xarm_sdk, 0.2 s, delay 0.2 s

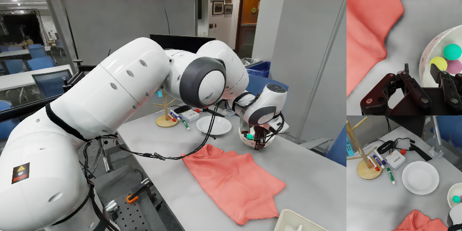R 778 41 59, 17 17 -97, 73 64 24, 48. Camera 93 -329 639, 43 75 -49, 85 -53 -6
arm.set_servo_cartesian([778.4, 40.6, 59.3, 166.0, -0.8, 131.1])
arm.set_gripper_position(456)

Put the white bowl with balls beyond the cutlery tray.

arm.set_servo_cartesian([784.0, 41.3, 58.8, 165.1, 0.3, 130.9])
arm.set_gripper_position(73)
